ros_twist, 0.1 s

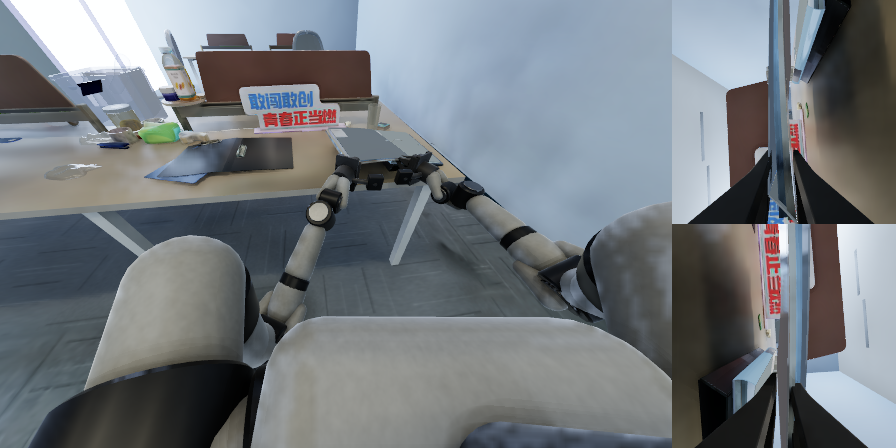R 676 -153 75, 80 60 2, 3 -7 100, 8. L 624 1 90, 92 -38 -5, -2 6 -100, 15. Base. Camera 64 62 383, 69 0 -72, 0 -100 0

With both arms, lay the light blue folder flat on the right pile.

right_twist: {linear: {x: 0.000, y: 0.000, z: 0.000}, angular: {x: 0.00, y: 0.00, z: 0.00}}
right_gripper: {position: 0.000}
left_twist: {linear: {x: 0.000, y: 0.000, z: 0.000}, angular: {x: 0.00, y: 0.00, z: 0.00}}
left_gripper: {position: 0.000}
cmd_vel: {linear: {x: 0.035, y: -0.036}, angular: {z: -0.07}}
